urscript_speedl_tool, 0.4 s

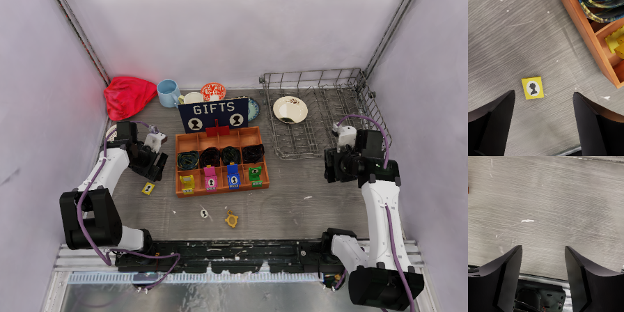R 306 782 383, -10 83 55, 98 -1 19, 48. L -315 886 441, 21 92 33, 87 -3 -49, 65. Camera 978, -2 87 50, 100 2 0

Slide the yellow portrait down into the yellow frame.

speedl(in_tool([0.000, 0.000, 0.000, 0.00, 0.00, 0.00]), a=5) # right
rq_move(108) # right
speedl(in_tool([-0.072, -0.020, -0.001, 0.07, -0.02, -0.18]), a=5) # left
rq_move(57) # left
